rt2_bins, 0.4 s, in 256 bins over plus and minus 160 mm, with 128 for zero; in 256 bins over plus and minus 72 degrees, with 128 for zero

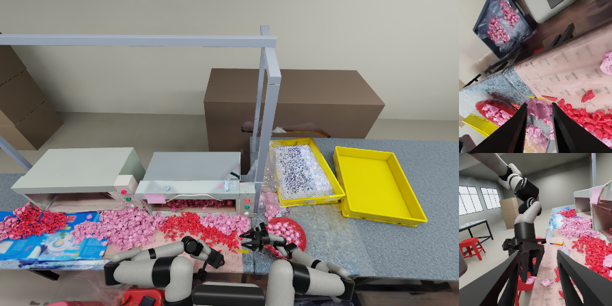R 306 -49 212, -17 97 17, 96 20 -18, 43. L 237 56 96, 4 -48 -88, 53 75 -39, 28. Camera -105 -12 1255, 69 4 -72, 4 -100 -1

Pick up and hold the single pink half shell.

0 128 128 128 128 128 128 129 147 117 178 89 165 153 188
